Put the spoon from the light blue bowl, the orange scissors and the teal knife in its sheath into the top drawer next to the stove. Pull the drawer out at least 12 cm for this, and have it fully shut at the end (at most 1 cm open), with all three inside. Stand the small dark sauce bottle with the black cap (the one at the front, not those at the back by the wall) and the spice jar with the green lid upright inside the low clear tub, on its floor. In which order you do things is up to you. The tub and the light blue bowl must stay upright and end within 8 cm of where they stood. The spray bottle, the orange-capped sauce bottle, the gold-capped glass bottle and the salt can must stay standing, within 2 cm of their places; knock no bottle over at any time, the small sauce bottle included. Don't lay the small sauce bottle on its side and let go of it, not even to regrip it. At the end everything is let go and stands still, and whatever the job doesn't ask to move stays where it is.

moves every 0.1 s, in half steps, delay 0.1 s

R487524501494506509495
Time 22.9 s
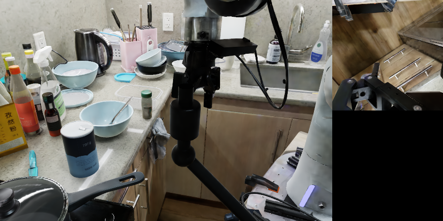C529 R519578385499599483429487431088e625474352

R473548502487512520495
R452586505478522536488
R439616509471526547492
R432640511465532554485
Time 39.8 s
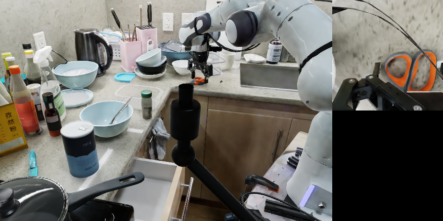C529 R546630564505600505567501426086e572535448

hold
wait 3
R500500498498500498460
R500500498498500498460
R500500498498500498460
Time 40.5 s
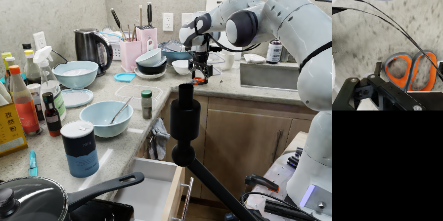C529 R546630564505600505567501426077e572535448

R500500498498500498460
R500500498498500498460
R500500498498500498460
R500500498498500498460
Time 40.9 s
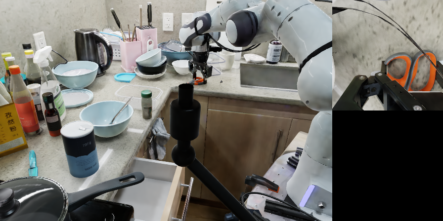C529 R546630564505600505567501426068e572535448

hold
hold
hold
hold
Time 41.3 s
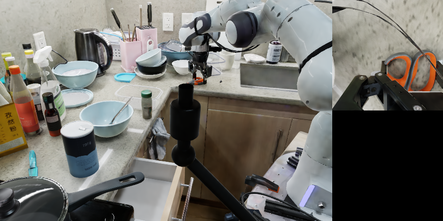C529 R545630563505600505567500426068e572535448

R505476497
R508454494
R519424478
R529398461
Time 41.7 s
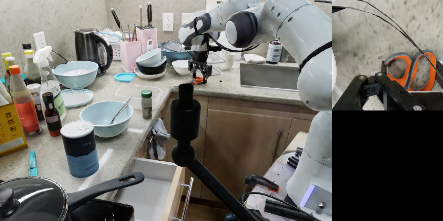C529 R545629564505600505567500426068e573534448

R549382429
R563374402
R570378372500502500490
R573386348500502498490
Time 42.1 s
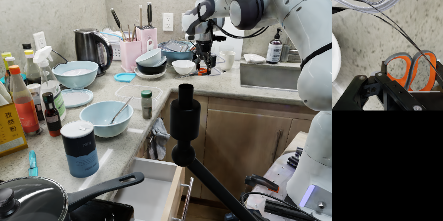C529 R550614560506600506567500425068e574519443

R558408316501510494490
R541430290500516490490
R518460268503524486490
R497478259508530483490
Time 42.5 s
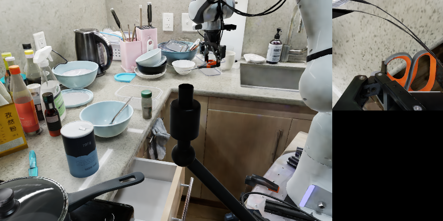C529 R557600542511599506563497423068e575496429

R487488259510534484490
R484490261512536484490
R487488267512538484490
R490486274514538485490
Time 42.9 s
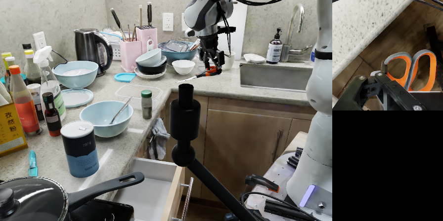C529 R553599512525597506550492414068e575481410

R491486278514538485490
R491486278512538484490
R486486281512538484490
R481486286512538484490
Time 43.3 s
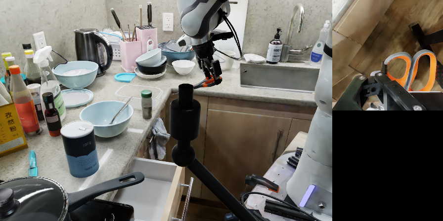C529 R548598483537593505533492406068e580473395

R477486292512538482490
R474488297512536482490
R469488302513536480490
R462492305512538482490
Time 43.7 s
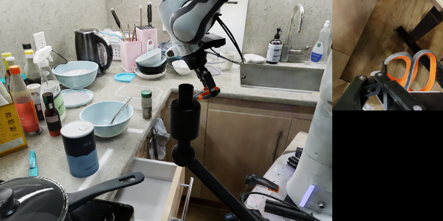C529 R542596454548588502516494401068e583470386

R451492308510540482490
R444494313510540482490
R429492324508540481490
R417494334509540479490
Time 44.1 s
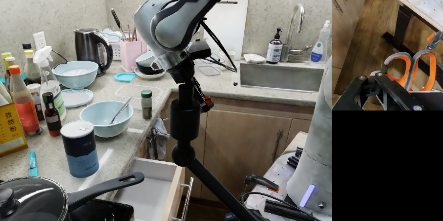C529 R532595426557582498498499400068e580470381

R408498346509540479490
R402502353507538477490
R414504372505534479490
R424504391504532480490
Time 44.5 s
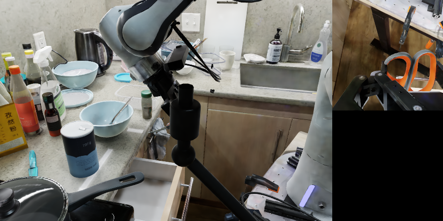C529 R518594403563577492482504402068e571473381

R452502430503524486490
R476500462502516490490
R496498483501512494490
R505496489500510498490
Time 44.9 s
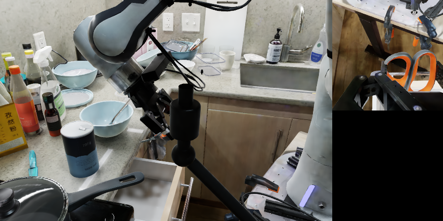C529 R510595393567573488475507403068e562477382

R507494487500508498490
R509494488500508498490
R509494490500506500490
R508496494
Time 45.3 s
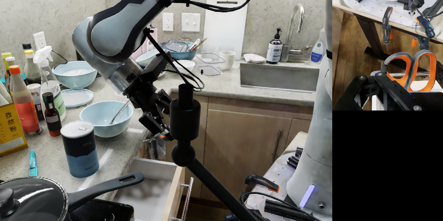C529 R510595392567573487473508404068e561477382

R507496497
R506496499
R508496500
R508498500
